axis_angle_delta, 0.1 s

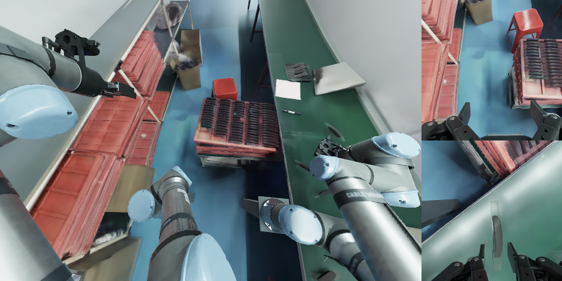R 245 -484 367, 1 0 -100, 82 -57 1, 36. L 376 372 679, 47 1 -88, 0 -100 -2, 88. Camera 76 4 1009, 39 8 -92, 9 -99 -5

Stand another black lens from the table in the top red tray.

right position: -0.2 0.0 -0.3; rotation: -0.34 0.89 0.30 0.2; gripper: 3.6
